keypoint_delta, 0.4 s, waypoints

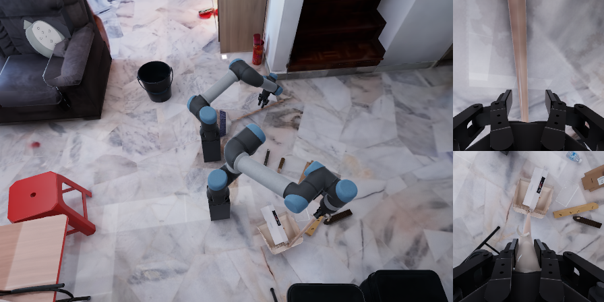R 422 1201 432, -6 100 5, 79 1 62, 22. L 316 1896 1712, -32 86 -40, 44 -24 -87, 45. Camera 1971, 0 84 54, 100 0 0

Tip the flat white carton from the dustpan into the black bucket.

R500500500518501514482500486 L500494500502499495498502503
